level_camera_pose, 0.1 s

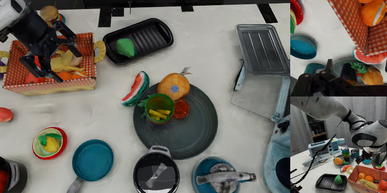R -202 467 317, 47 84 -26, 38 7 92, 88. Camera 617, 0 89 45, 100 1 0
R450617329547584474538507592088

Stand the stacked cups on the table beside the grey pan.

R460616326549581468547507588088
